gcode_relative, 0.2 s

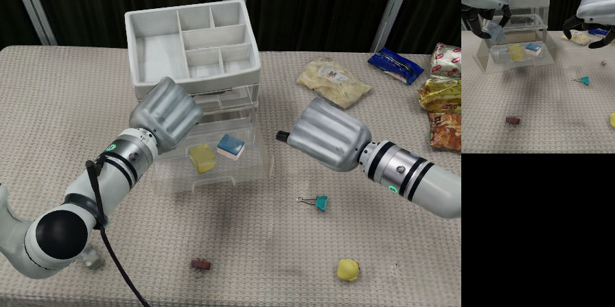R 426 -115 127, 19 17 -97, 36 90 23, 50, tips -25 97 120, -41 138 139, -36 84 80, -50 86 65, -64 81 48. L 437 115 142, 32 9 -94, 80 -56 22, 30, tips -4 96 117, 16 123 145, 18 85 84, 34 85 74, 52 85 66. Camera 2 -1 712, 57 2 -82, 5 -100 1

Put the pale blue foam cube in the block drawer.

T1 G91 G1 X-15.7 Y-22.7 Z-37.6 A-6.2 B1.2 C6.4 S56.9
T2 G91 G1 X3.5 Y-1.3 Z-24.3 A0.1 B0.1 C0.1 S23.5
